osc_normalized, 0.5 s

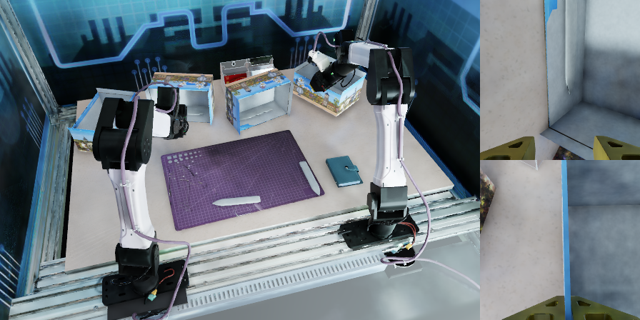R 542 -327 82, 50 31 -81, 51 -86 -1, 2. L 476 149 90, 77 -23 -60, 57 -20 80, 33. Camera -438 176 856, 67 -16 -73, -24 -97 -1

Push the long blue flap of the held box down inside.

[-0.060, -0.007, 0.059, -0.007, 0.005, 0.011, 1.00, -0.011, -0.013, 0.011, 0.024, -0.015, -0.054, 0.27]
